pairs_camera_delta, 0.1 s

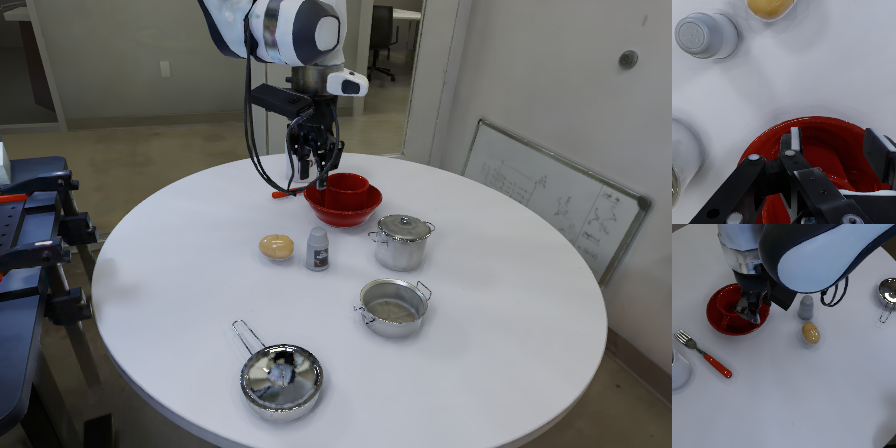R -44 -85 814, -7 87 49, -66 -41 63, 50. Camera 450, 6 -86 -51

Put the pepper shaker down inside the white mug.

position x=+7 y=+25 z=-77 rotation rx=+1.4 ry=-5.4 rz=-3.3 grip=+5
